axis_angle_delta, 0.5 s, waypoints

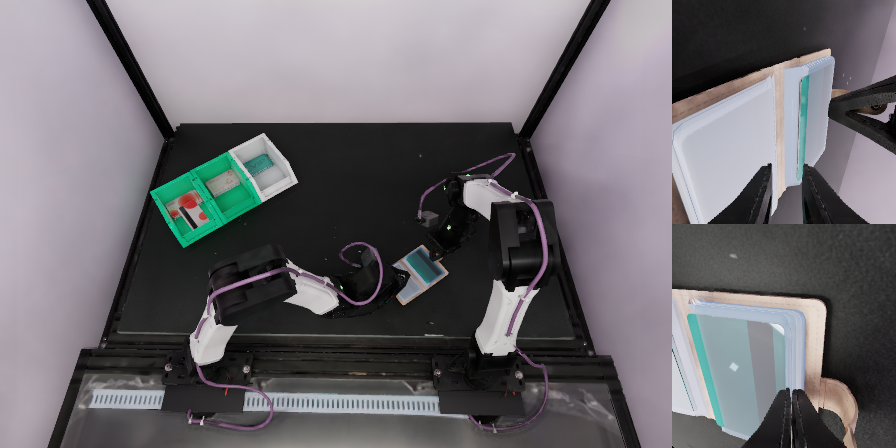R 287 -237 24, -22 26 -94, 54 -77 -34, 0. L 224 -153 30, 49 -69 -54, 30 -44 84, 15. Camera -171 -12 956, 51 3 -86, 2 -100 -2

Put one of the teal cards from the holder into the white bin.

right position: -0.4 1.1 -0.4; rotation: -0.07 0.01 1.00 2.2
left position: 0.7 -1.3 -0.3; rotation: -0.93 -0.37 0.00 1.6; gripper: 1.6
